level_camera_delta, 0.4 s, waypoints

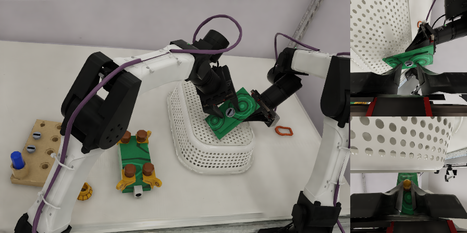R 296 605 615, -64 69 -33, 45 0 -89, 22. L 253 562 601, 65 69 31, 72 -69 2, 46. Camera 731, 14 71 69, 98 -19 0

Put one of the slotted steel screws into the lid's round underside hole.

R499499500500500500478 L483485490499501501501
